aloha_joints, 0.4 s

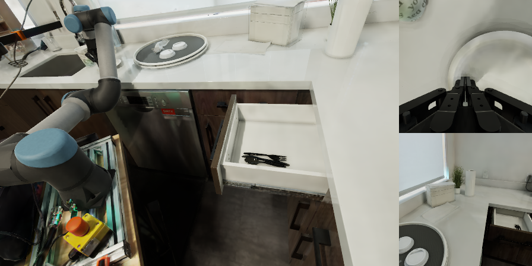R joints -178 10 -54 -44 -80 -10, 786 204 25, -4 17 -98, 21 -96 -18, 1. Camera -351 -446 420, 73 10 -67, -1 -99 -16
[-3.107, 0.179, -0.939, -0.773, -1.400, -0.181, 0.02]

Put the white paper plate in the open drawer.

[-3.064, 0.180, -0.938, -0.786, -1.395, -0.137, 0.00]
